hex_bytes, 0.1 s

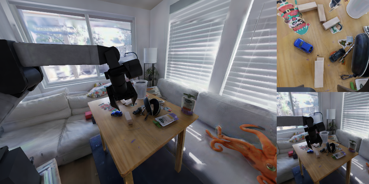R -66 243 409, 0 84 54, 93 -20 31, 70. Camera 355, -1 38 93, 100 3 0

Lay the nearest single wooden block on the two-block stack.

done
